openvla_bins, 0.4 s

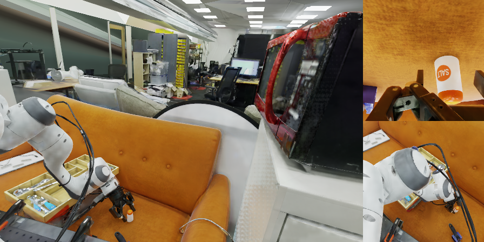R -274 498 944, 52 85 3, 37 -26 89, 68. Camera 838, 6 -93 -35

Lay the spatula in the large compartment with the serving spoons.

131 106 120 134 131 146 201
